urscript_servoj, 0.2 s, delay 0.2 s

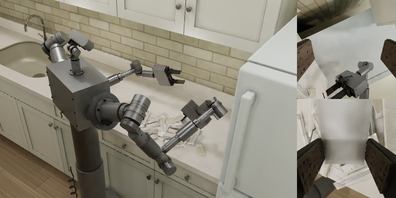R joints 127 -103 -58 -90 35 118 -6, 467 -226 129, 3 57 -82, 30 -79 -53, 46. L joints 47 126 -111 -75 -76 53 12, 601 -3 269, 40 -90 19, -42 1 91, 78. Camera -553 -1268 1275, 48 67 -56, 81 -59 0
servoj([2.2113, -1.8018, -1.0164, -1.5693, 0.6139, 2.0634, -0.1085]) # right
rq_move(104) # right
servoj([0.8251, 2.1957, -1.9324, -1.3094, -1.3188, 0.9187, 0.2146]) # left
rq_move(0) # left

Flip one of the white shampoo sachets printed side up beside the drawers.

servoj([2.2911, -1.8554, -0.8746, -1.4132, 0.7703, 1.9765, -0.1768]) # right
rq_move(117) # right
